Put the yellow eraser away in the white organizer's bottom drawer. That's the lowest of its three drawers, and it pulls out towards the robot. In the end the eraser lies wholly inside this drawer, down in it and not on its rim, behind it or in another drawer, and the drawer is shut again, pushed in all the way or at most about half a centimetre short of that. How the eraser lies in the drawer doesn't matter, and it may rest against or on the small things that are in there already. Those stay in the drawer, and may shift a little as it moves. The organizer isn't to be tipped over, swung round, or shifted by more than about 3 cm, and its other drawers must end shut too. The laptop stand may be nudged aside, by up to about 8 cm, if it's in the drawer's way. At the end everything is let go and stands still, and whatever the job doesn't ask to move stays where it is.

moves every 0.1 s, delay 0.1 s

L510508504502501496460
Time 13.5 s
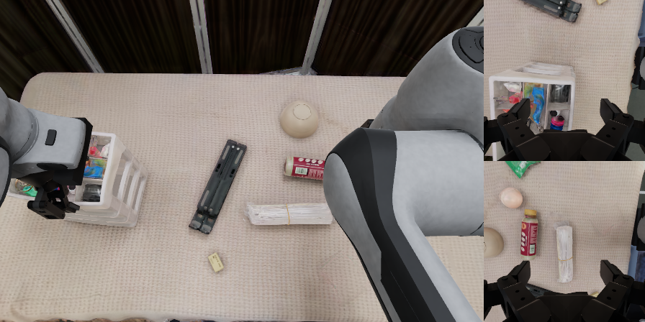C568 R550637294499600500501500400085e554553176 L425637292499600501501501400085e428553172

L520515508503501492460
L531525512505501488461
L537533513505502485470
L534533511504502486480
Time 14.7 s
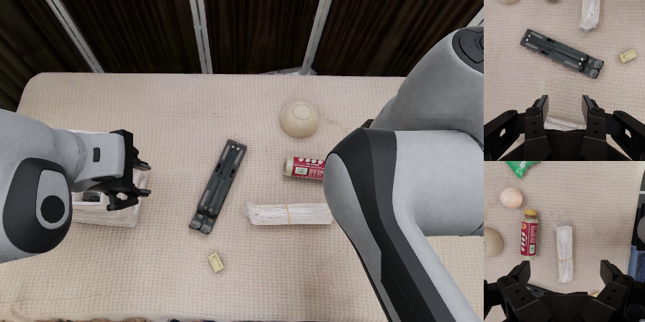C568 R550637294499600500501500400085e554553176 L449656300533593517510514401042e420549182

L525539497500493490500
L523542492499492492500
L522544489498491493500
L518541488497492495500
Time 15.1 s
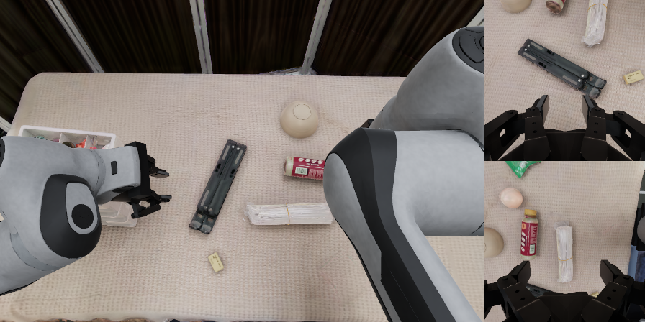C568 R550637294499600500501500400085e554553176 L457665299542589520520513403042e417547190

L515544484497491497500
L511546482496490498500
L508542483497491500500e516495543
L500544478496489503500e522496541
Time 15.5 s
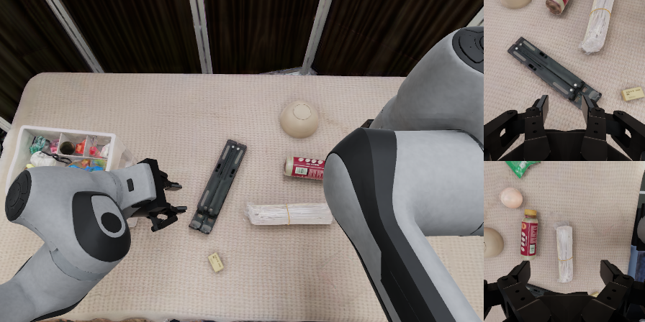C568 R550637294499600500501500400085e554553176 L462676295546586523531508405042e416546201

L493544476497487506500
L491539478497488507500
L483535476497487510500
L475531476497486512500
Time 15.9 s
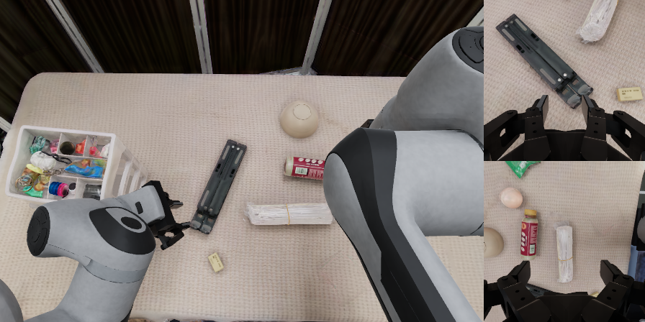C568 R550637294499600500501500400085e554553176 L461687288541587526544506411042e421545209

L475525480498487512500
L471521478497487512500
L467517478496486512500
L467514481497487511500
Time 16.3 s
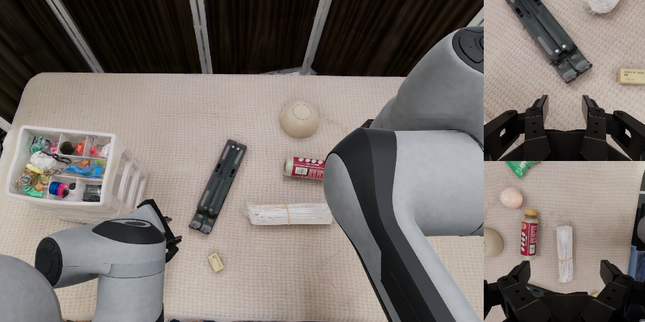C568 R550637294499600500501500400085e554553176 L454693280528591529557509418042e426545214

L462511481496486510500
L459510480496485509500
L462508482496486508500
L460508481496484506500
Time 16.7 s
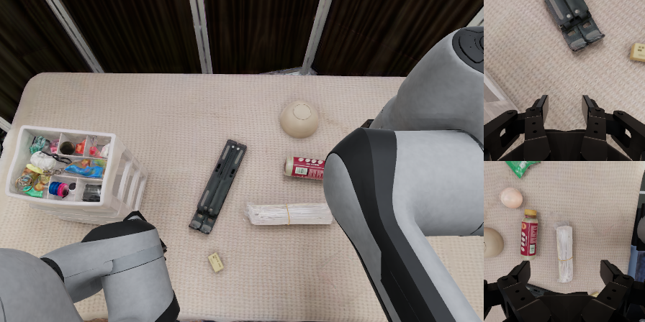C568 R550637294499600500501500400085e554553176 L444696274516594529568511427042e429545215

L457508480496482504500
L463508483496485503500
L460509487498483500500
L459510492500481498500
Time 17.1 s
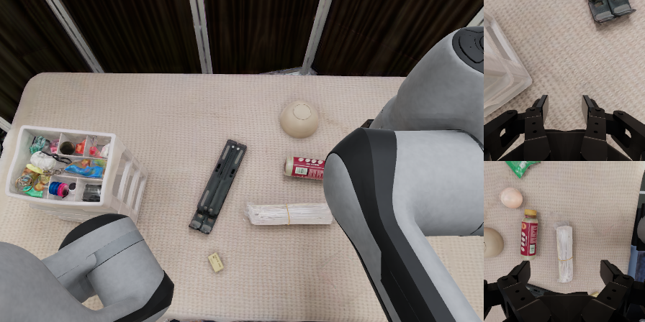C568 R550637294499600500501500400085e554553176 L433697270508595529579512440042e429545215

L456512500504478495500
L454513505507478493500
L454514510510478491500
L456514512511480491500
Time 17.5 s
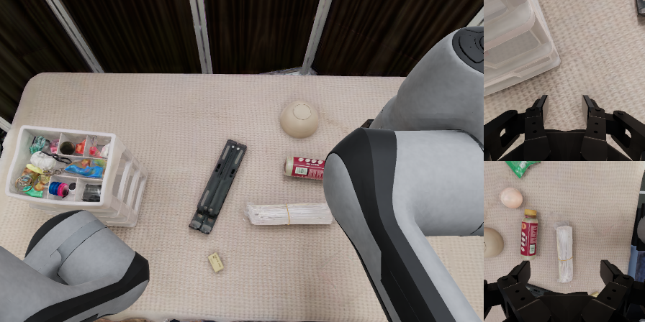C568 R550637294499600500501500400085e554553176 L420699271505594535591510459042e427545215

L468511508509486494500
L472510506508489494500
L476509505508491495500
L477508505508491494500
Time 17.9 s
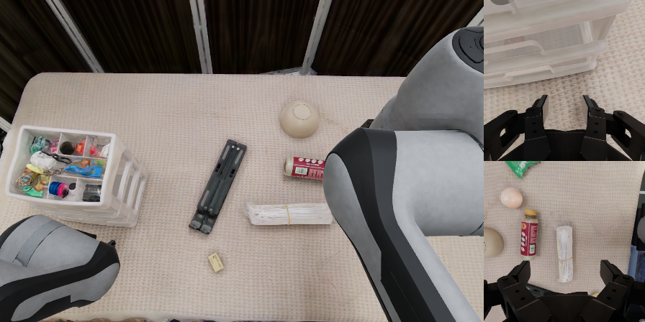C568 R550637294499600500501500400085e554553176 L410701275505589546597507476042e423545218

L482508502506493495500
L485507500505494496500
L488507500504494496500
L490506499504495496500
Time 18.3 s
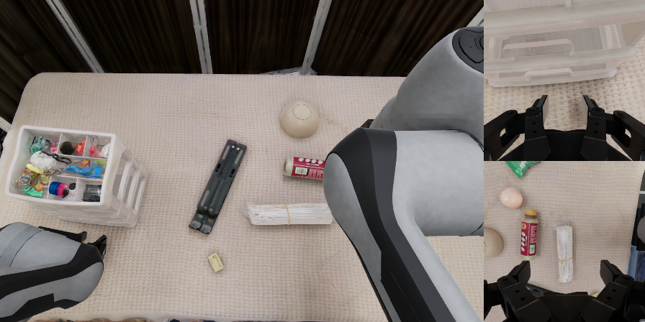C568 R550637294499600500501500400085e554553176 L404702277505585553599505484042e421546219

L491506499503496496500
L491506499503496496500
L491506499503496496500
L492505499503495496500
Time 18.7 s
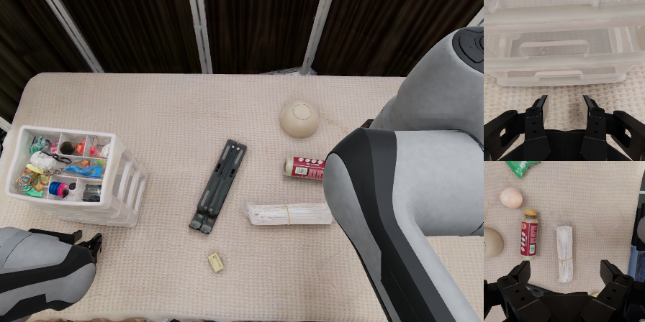C568 R550637294499600500501500400085e554553176 L401702278504582556599503488042e420546220

L494505498502497497500
L497505497501498497500
L500505497
L501505496
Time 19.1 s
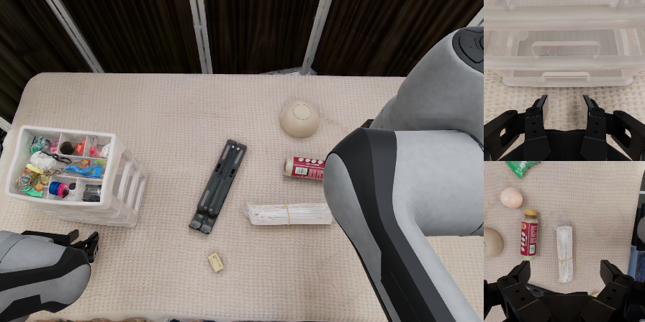C568 R550637294499600500501500400085e554553176 L399702279504581558600502491042e419546220

L501505496
L501505496
L501505496
L501504497
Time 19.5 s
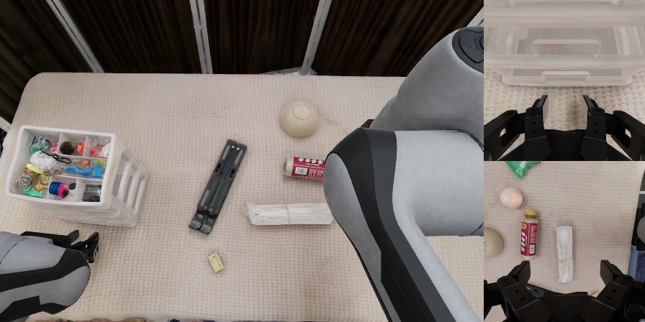C568 R550637294499600500501500400085e554553176 L399702278505581559600501491042e419546221

L500502498
hold
hold
hold
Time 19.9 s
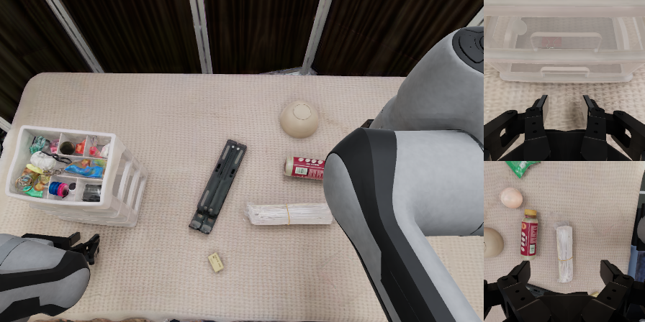C568 R550637294499600500501500400085e554553176 L399703278505581558600500491042e418546222

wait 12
L501502507
L501506512
L501506511
L502509513
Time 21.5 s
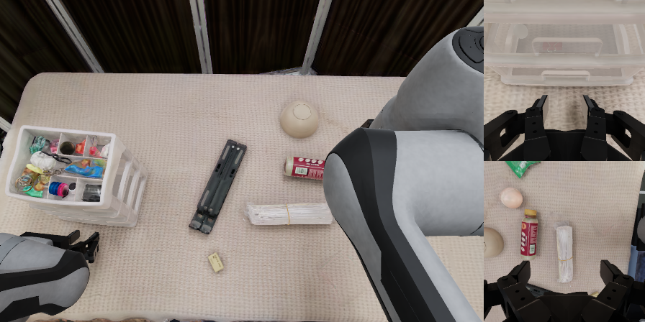C568 R550637294499600500501500400085e554553176 L399703279505580560600500491042e418546222

L503511513
L504512511
L505512511
L506512511497501500500
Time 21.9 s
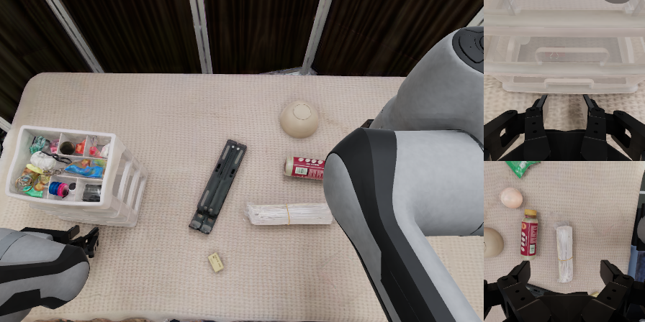C568 R550637294499600500501500400085e554553176 L398703282505580560600500492042e418547224

L506512511
L507511512
L507512512
L507511511
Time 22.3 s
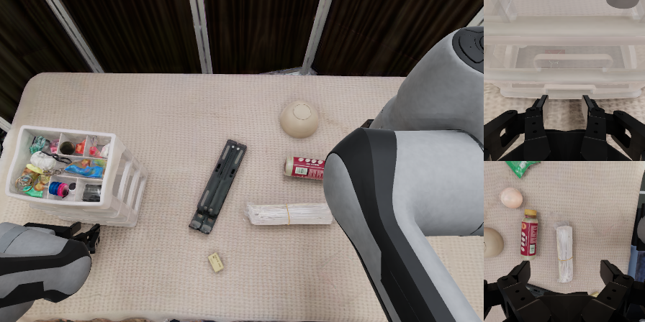C568 R550637294499600500501500400085e554553176 L398704284505580560600500491042e418547227

L507511509
L507510508
L507509507
L507508507
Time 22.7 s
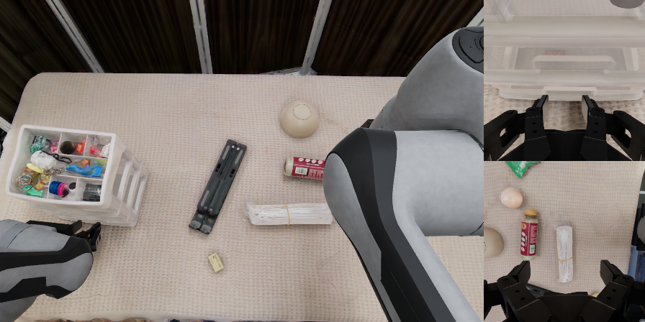C568 R550637294499600500501500400085e554553176 L398705285505580560600500491042e418548229

L507508507
L506508506
L505506505
L503504503
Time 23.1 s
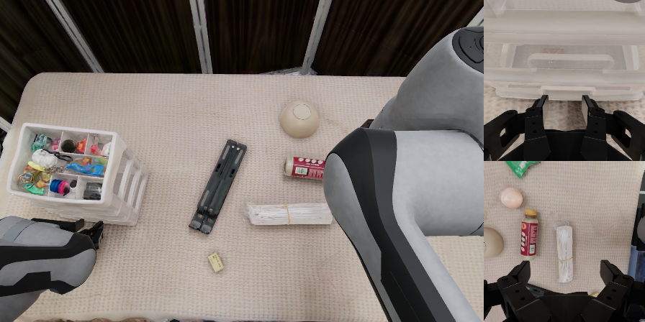C568 R550637294499600500501500400085e554553176 L399706287505581559600500491042e418549231

L499502499
L497500496
L497498495
L497497496
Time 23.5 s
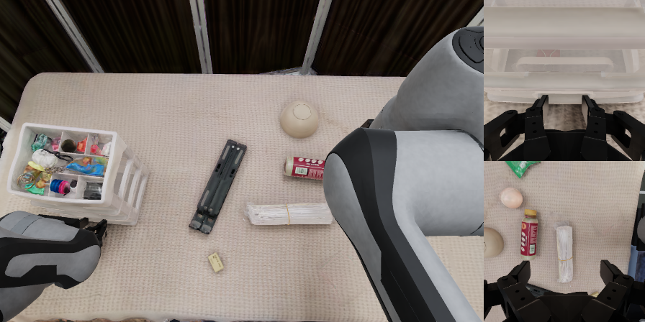C568 R550637294499600500501500400085e554553176 L400707288506581558599499490042e419549234

L497497496
L497497496
L498497496
L499497497
L499496498
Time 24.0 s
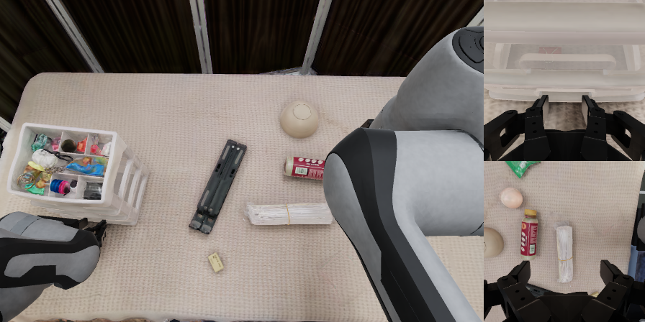C568 R550637294499600500501500400085e554553176 L400708287506582558600499491042e418549234

L499496499
L500496500
L500498500
hold
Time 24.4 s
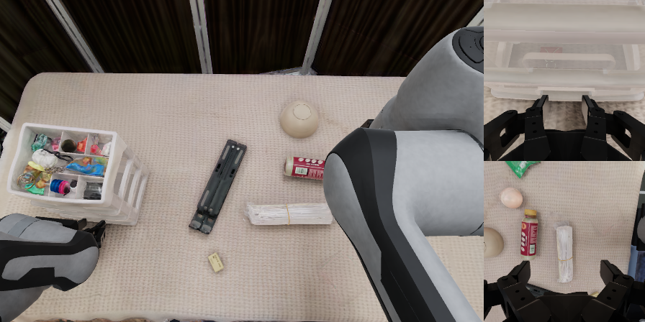C568 R550637294499600500501500400085e554553176 L400707287506581558600499492042e418549233

hold
hold
L499501500500501501512
L500501501500501501512
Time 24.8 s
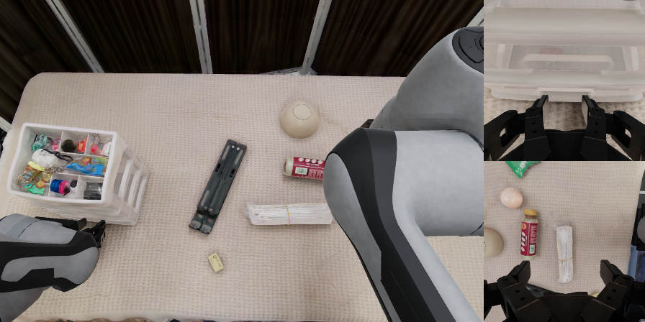C568 R550637294499600500501500400085e554553176 L400706287506581559600499491044e418549232

L500501501500501501509
L499501502
L499501502
L499500502
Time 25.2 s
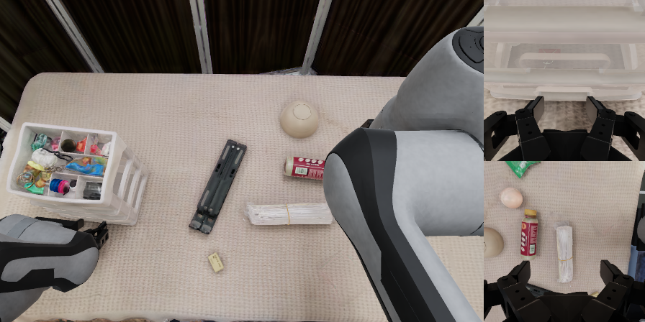C568 R550637294499600500501500400085e554553176 L400706287506581558600500490054e418549232

L499500499
L499500498
L499500494
L498500490
L498500483
L497499478
L497500474
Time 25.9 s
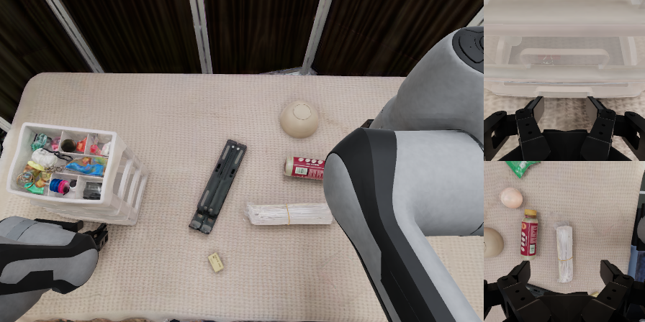C568 R550637294499600500501500400085e554553176 L400706285505581558600501490054e418549231

L497500472
L497500471499500499500
L497500470497500499500
L498500477
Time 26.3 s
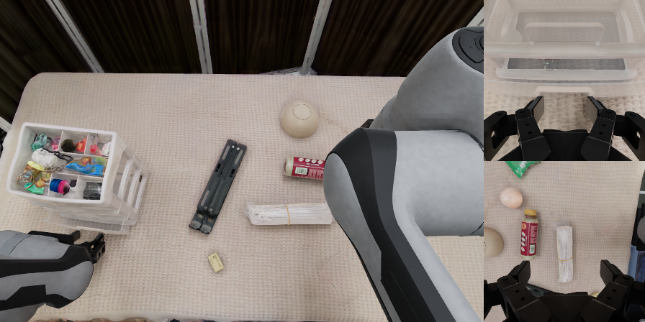C568 R550637294499600500501500400085e554553176 L399707278505582558600501490054e417548228

L498500478496499500500
L498500480496499500500
L498500480496499500500
L498500483496500500500
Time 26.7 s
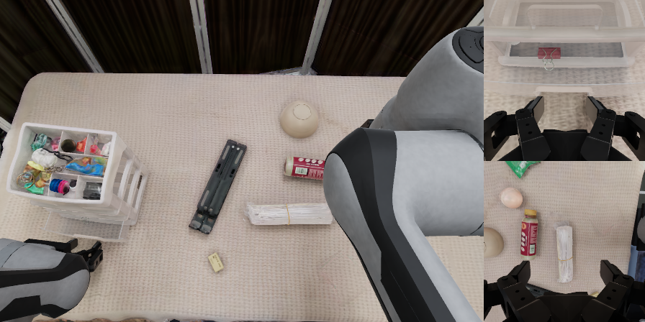C568 R550637294499600500501500400085e554553176 L398706274505583556600501490054e417547225

L498501483496500499500
L499501484496500499500
L499501484496499499500
L499501484496499499500
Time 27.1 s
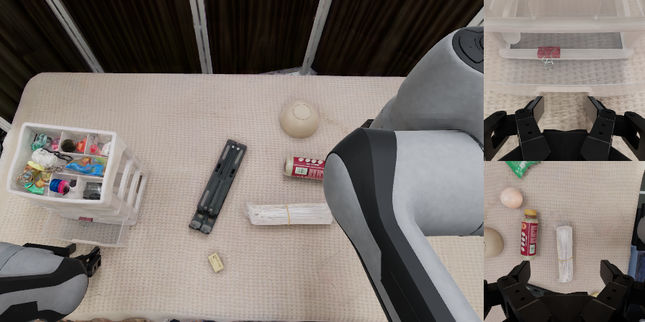C568 R550637294499600500501500400085e554553176 L398706271505584554599501490054e417547223

L499501485497499499500
L499501487497499499491
L499501489498499499491
L500500491498499499494
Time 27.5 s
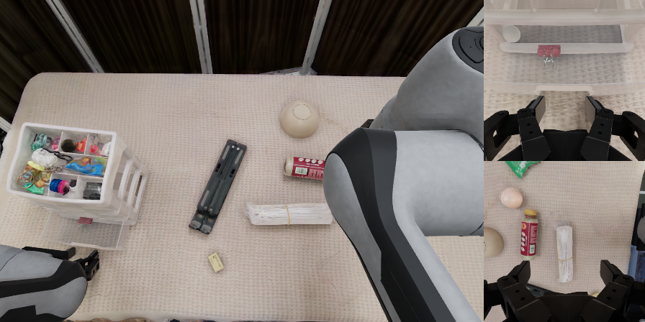C568 R550637294499600500501500400085e554553176 L398707268504585552600501490048e417547222

L500500494
L501499495
L500500500500500500500
L500500500
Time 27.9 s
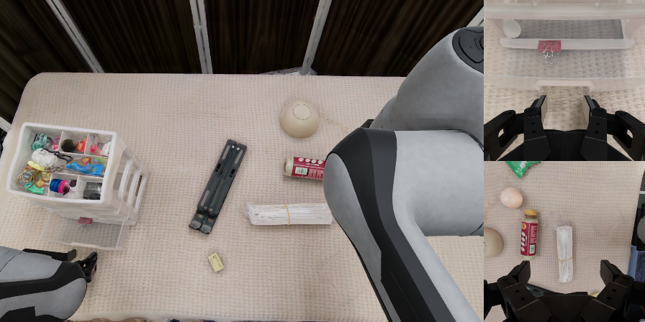C568 R550637294499600500501500400085e554553176 L397707267504586552600501491045e417547222

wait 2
L509497497494504502500
L519494494487508504500
L532489491482512507500
L543484493481514508500
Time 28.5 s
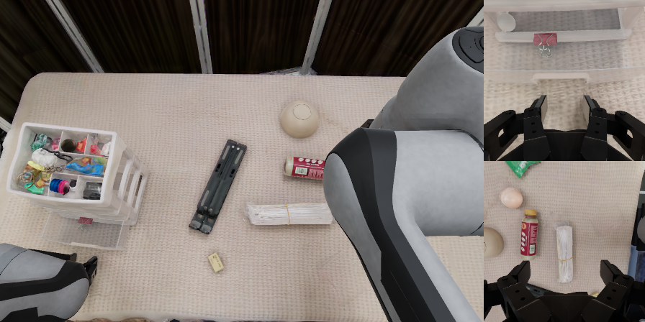C568 R550637294499600500501500400085e554553176 L399707264504589545599503486045e419546221

L550482495484514507500
L552483494487514507500
L542487495491510505500
L543490494493510504500
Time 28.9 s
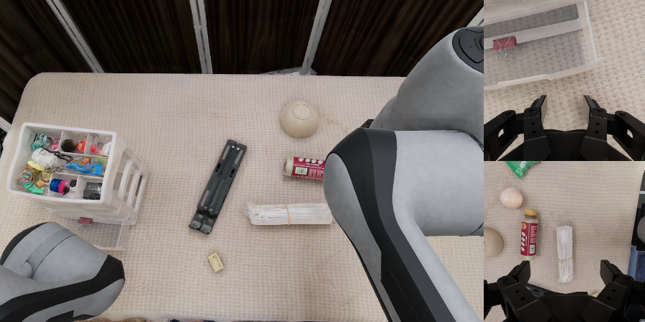C568 R550637294499600500501500400085e554553176 L411702261502596529595507471045e425545217

L545492494495511502500
L540494495496510502500
L545495497498512500500
L548495498499513499500
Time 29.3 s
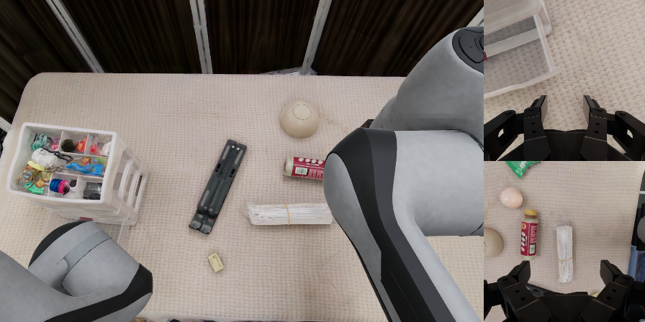C568 R550637294499600500501500400085e554553176 L422700260502597524591508459045e428545215

L542496498500511499500
L546497499501512497518
L548497501502514496518
L543498502503512496515
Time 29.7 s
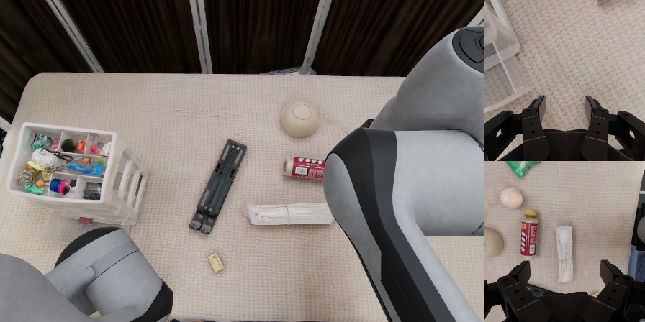C568 R550637294499600500501500400085e554553176 L433699260506597524585507447053e429545213

L548498503504513494506
L551498504504514493500
L546498503503512493500
L550497502503513492500
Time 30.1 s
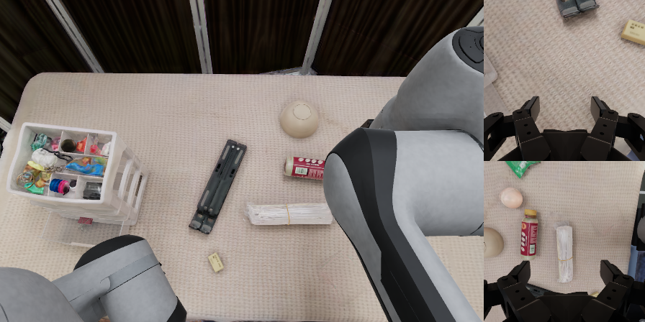C568 R550637294499600500501500400085e554553176 L445699261514596526577506436063e430545212

L552497501503515491500
L546497501503513492500
L546496500502513492500e505500495
L545496500502513492500
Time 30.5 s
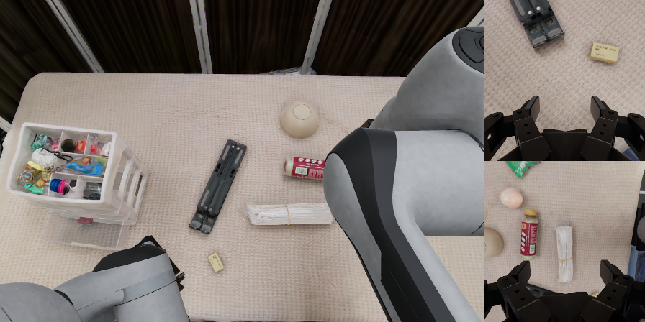C568 R550637294499600500501500400085e554553176 L457698262524593527567504426063e430545211

L544496499502513492500
L535497497501509494500
L531497496500507495500
L528497496500507496500
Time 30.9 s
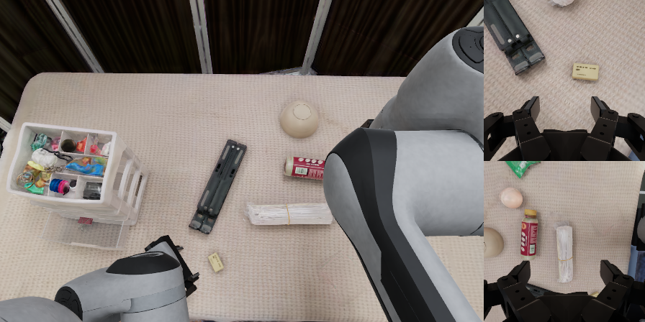C568 R550637294499600500501500400085e554553176 L466697263532591526559503419063e431545209

L528497496500507496500
L526497495500506496500
L524498495499505496500
L522498495499504497500
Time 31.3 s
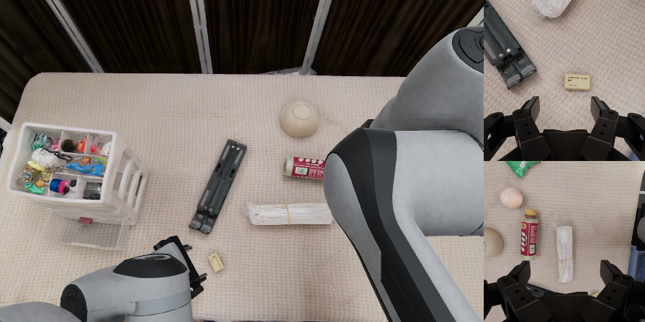C568 R550637294499600500501500400085e554553176 L471696263536590526554502416063e431545209

L522498495499504497500
L522498495499504497500
L521499495499504497500
L517500495499503497500
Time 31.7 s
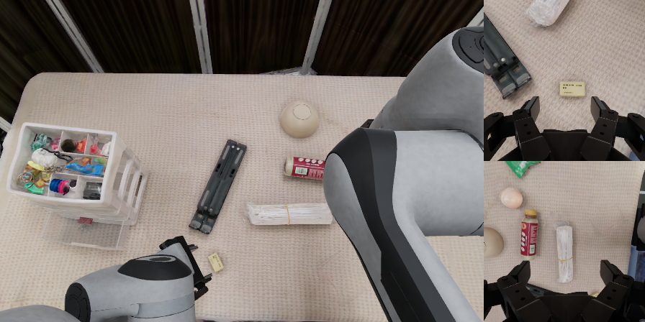C568 R550637294499600500501500400085e554553176 L474695263539589525551502414063e431545209

L514500495498502498500
L512501495
L511501495
L511501494
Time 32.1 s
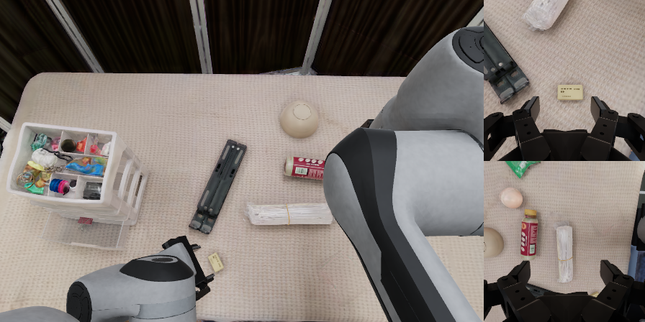C568 R550637294499600500501500400085e554553176 L475695263540588525550502413063e431545209

L511501495
L509501495
L506501497
L503502498
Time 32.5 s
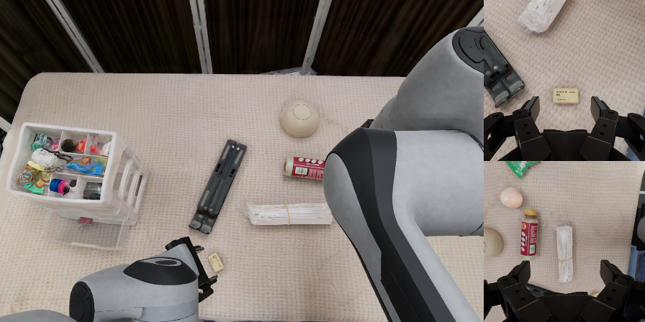C568 R550637294499600500501500400085e554553176 L477695262541588523549500413063e431545209

L501502499
L500502500
L499502500
hold
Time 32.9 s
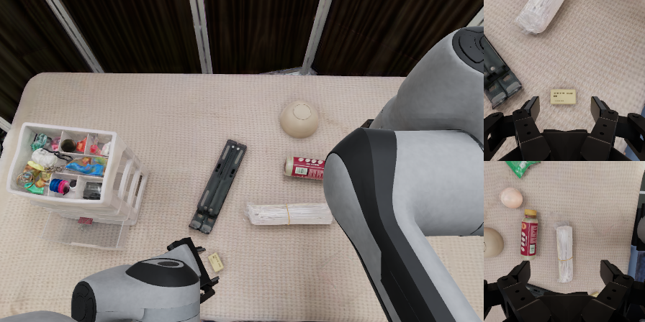C568 R550637294499600500501500400085e554553176 L478695261541588523549500413063e432545209

hold
hold
hold
hold
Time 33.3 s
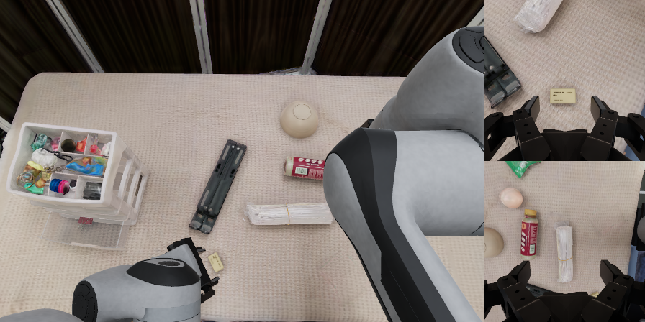C568 R550637294499600500501500400085e554553176 L478696261541589522549499413063e433545210

L502509504
L504516506
L505520508
L503522509
L502522508
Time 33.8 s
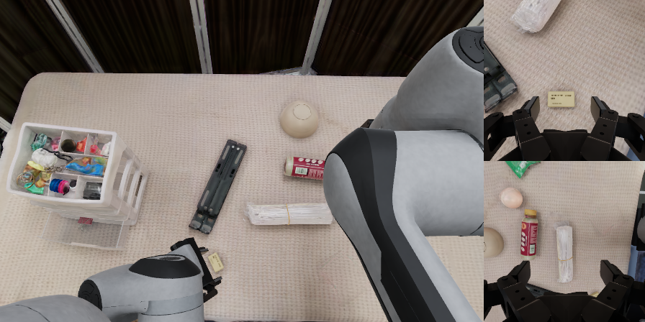C568 R550637294499600500501500400085e554553176 L480698262542588522549499413063e436545213

L502519507
L501516506501501501500
L501514506
L500512506
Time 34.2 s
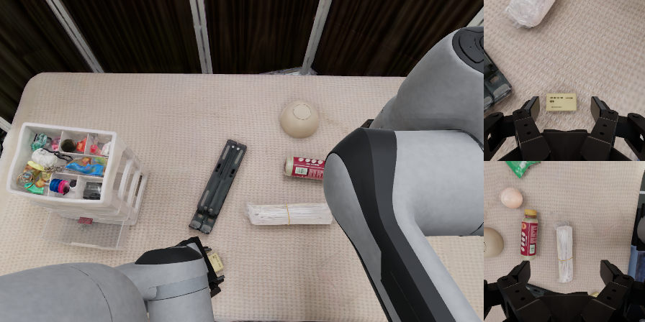C568 R550637294499600500501500400085e554553176 L481703262542588521548498413063e441547221

L499510506
L498508507
L498507507
L497505507
